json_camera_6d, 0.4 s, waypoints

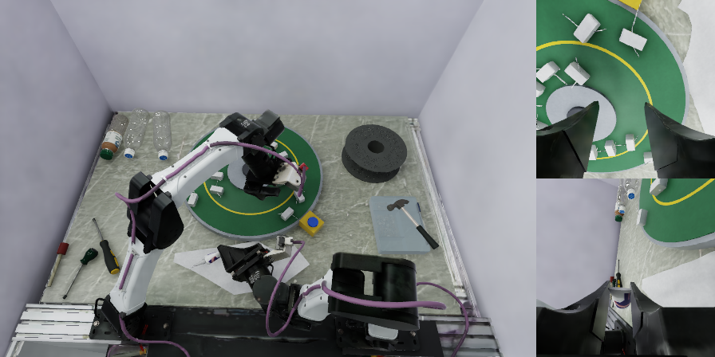R -104 178 781, -50 -67 55, 36 42 84, 26. L -3 28 862, 40 59 70, -36 81 -47, 59. Camera 867, 0 -54 -84
{"right": {"position": [-0.104, 0.178, 0.781], "rotation": [0.788, -0.615, -0.030, 0.357, 0.417, 0.836], "gripper": 0.026}, "left": {"position": [-0.003, 0.028, 0.862], "rotation": [0.841, 0.066, -0.537, -0.360, 0.808, -0.466], "gripper": 0.059}}

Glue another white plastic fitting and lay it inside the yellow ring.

{"right": {"position": [-0.104, 0.178, 0.781], "rotation": [0.785, -0.619, -0.032, 0.361, 0.415, 0.835], "gripper": 0.020}, "left": {"position": [0.033, 0.068, 0.865], "rotation": [0.596, 0.208, -0.775, -0.659, 0.679, -0.324], "gripper": 0.061}}
